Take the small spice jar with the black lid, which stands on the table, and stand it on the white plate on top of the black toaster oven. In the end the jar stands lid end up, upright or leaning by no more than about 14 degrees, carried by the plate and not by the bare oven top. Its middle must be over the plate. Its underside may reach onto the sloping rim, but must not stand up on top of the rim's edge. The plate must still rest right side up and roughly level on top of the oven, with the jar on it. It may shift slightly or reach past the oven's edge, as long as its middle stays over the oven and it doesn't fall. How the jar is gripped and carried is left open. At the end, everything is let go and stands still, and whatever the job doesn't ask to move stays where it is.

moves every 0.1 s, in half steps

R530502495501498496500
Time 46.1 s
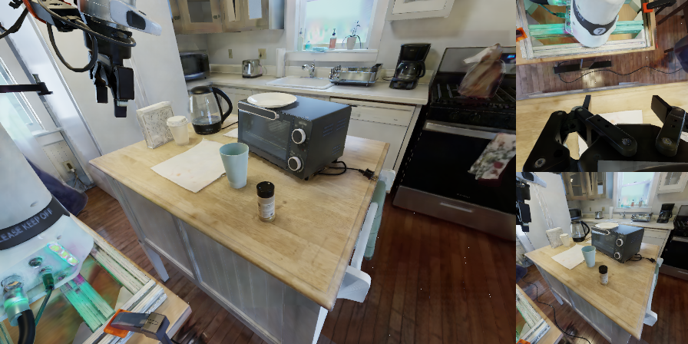C532 R416533369468594491424481562088e360446287

R558502489503496491500
R608506479504496487500
R646506471504494487500
R673508466504494487500
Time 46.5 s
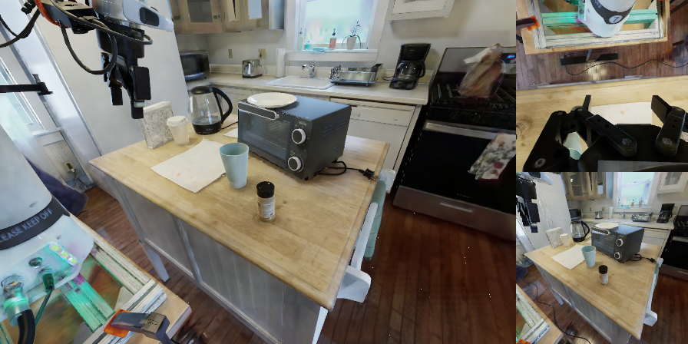C532 R429534366475597494422484561088e362444289

R686512464503492489500
R689518464501492490500
R690524465498490490500
R690532465498490490500
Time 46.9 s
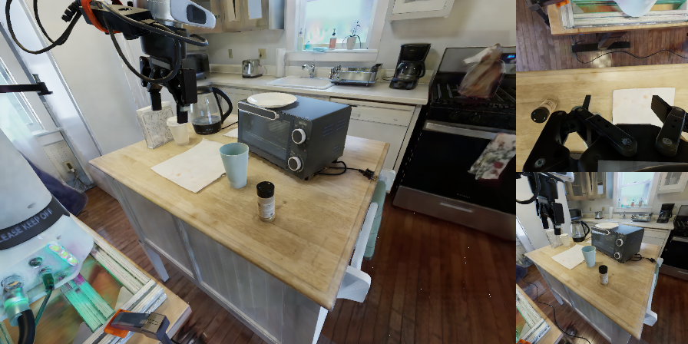C532 R454536362482598497420487559088e371438299

R690538465497490489500
R687548462497490489500
R686558461497490489500
R676578463498490487500
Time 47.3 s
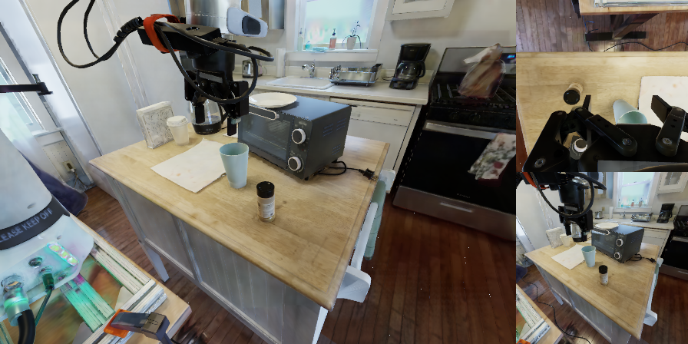C532 R479543357488599499418491556088e385434311

R665596466498492487500
R628606478500492489500
R599608486500492489500
R565590495503492489500
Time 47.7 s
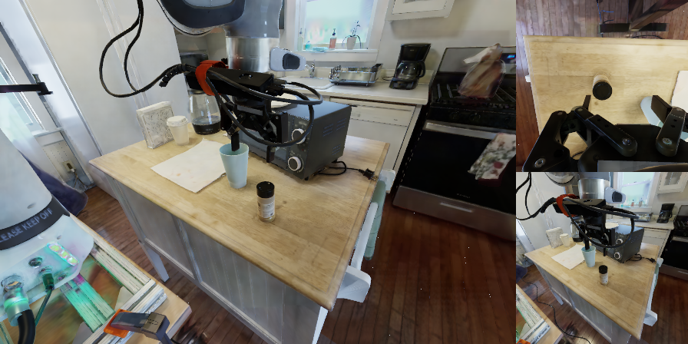C532 R496558353495600498416497554088e399434324

R542570499504492487500
R524540501504494490500
R511518500504496496500
R506502500506496497500
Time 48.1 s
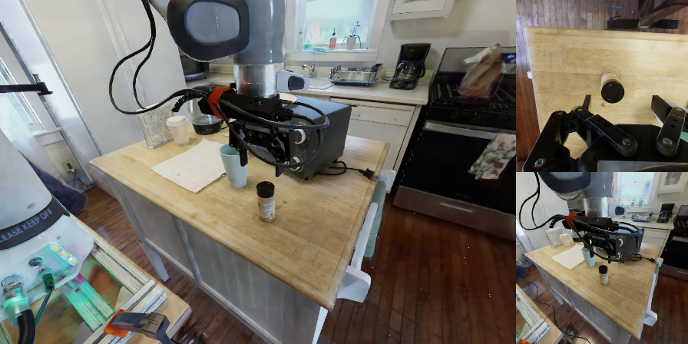C532 R500565353499600498415500552088e404435330

R504496501506498497500
R504496501
R503496503
hold
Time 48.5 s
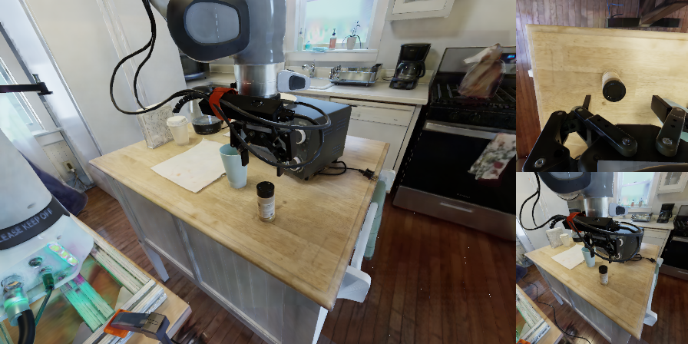C532 R501565353500600499414501552088e404435330

hold
hold
hold
R497498500
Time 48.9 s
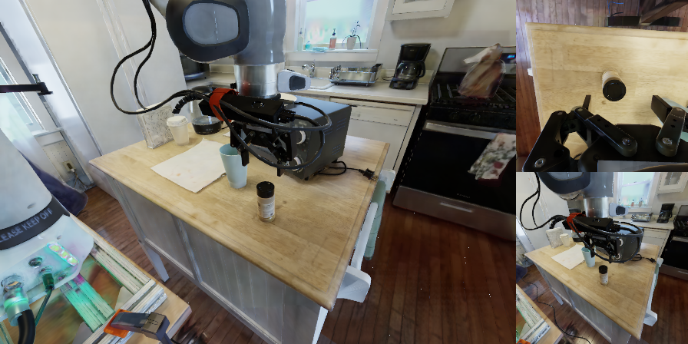C532 R501565353500600500414500551088e404435330

hold
hold
hold
hold
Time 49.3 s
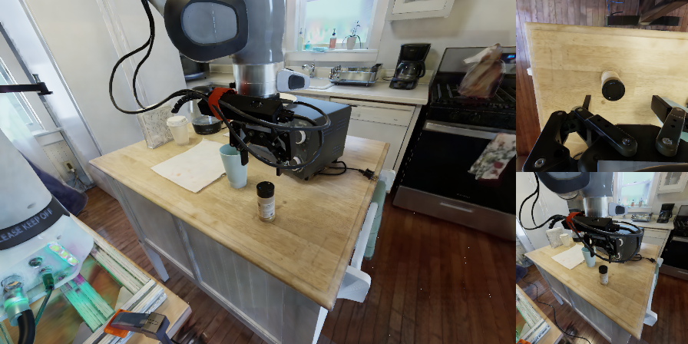C532 R501565353500600500414500552088e403435329

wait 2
R506516503
R510530504
R511552505
R516572504
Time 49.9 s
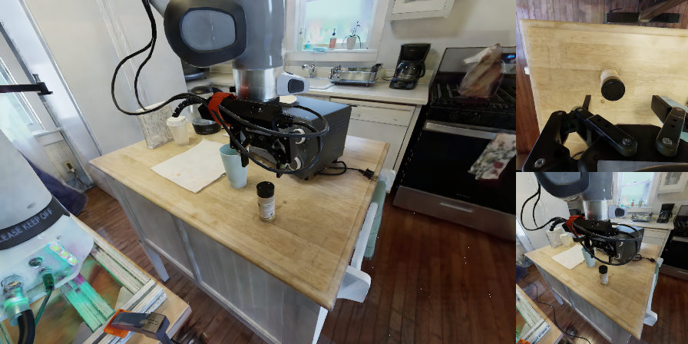C532 R501567354501600502414500552088e405436331

R514588502
R513594501494498503500
R510588501493498502500
R511578500493498502500
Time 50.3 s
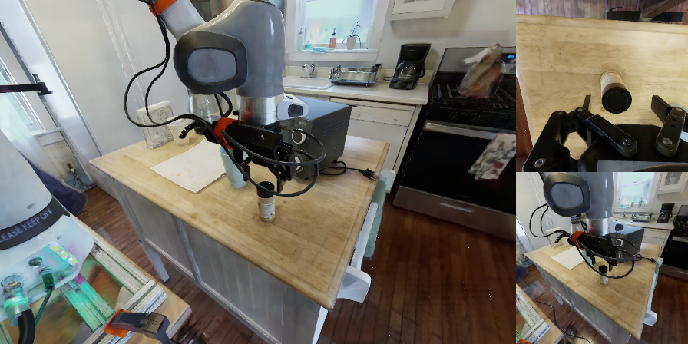C532 R501578354500600502414499552088e411438338

R511562500
R510548501
R511532503
R513524504
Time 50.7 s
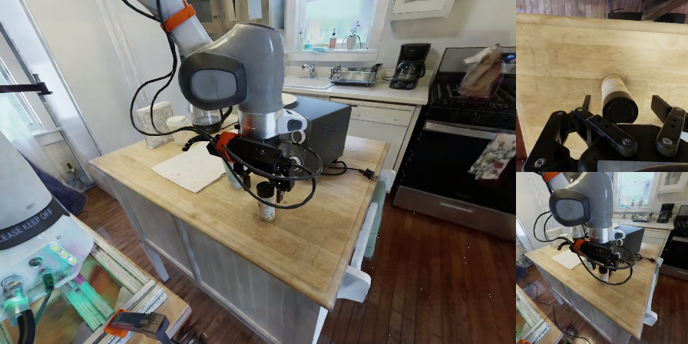C532 R501584353500600500414500551088e414440342

R511516505
R511514505
R511512505499500501460
R511512505499500501460
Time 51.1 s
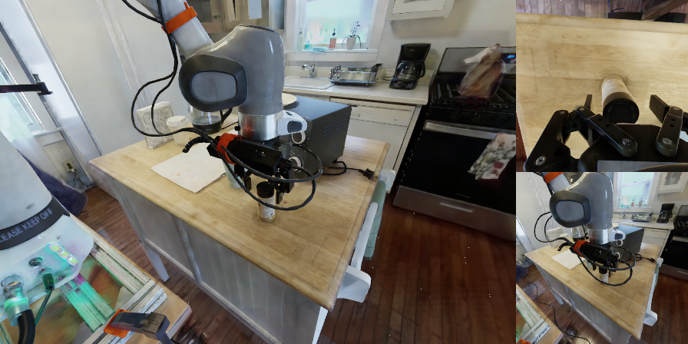C532 R501585353500600501414500552080e415441342

R511512505499500501460
R511512505499498501460
R511512505497498500460
R509510503497500500460
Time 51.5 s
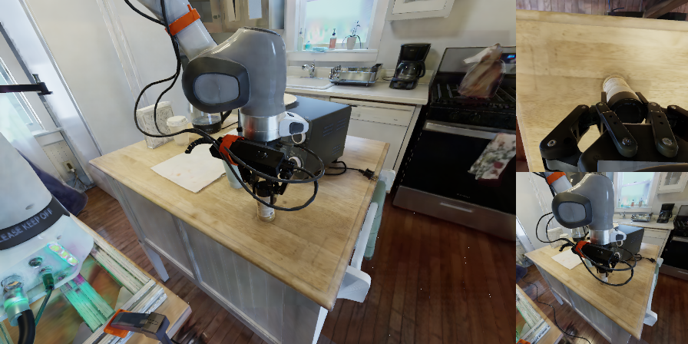C532 R502586354500600501414500551046e416441343

R504506501499500501460
R501506499499500501460
R497506497499500501460
R497506497
